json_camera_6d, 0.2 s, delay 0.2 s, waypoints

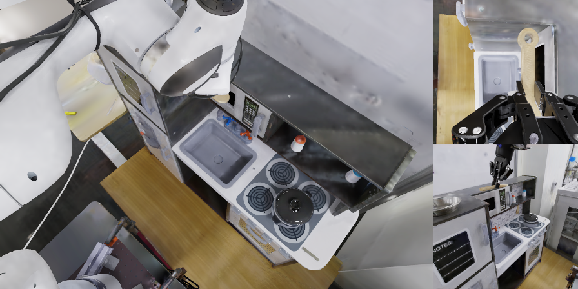R -29 -159 691, -9 10 99, 68 -72 14, 21. Camera 952, 0 -45 -89
{"arm": {"position": [-0.029, -0.159, 0.691], "rotation": [-0.727, -0.687, 0.003, 0.681, -0.719, 0.140], "gripper": 0.021}}

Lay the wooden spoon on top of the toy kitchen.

{"arm": {"position": [-0.039, -0.244, 0.700], "rotation": [-0.726, -0.688, 0.025, 0.681, -0.713, 0.165], "gripper": 0.000}}
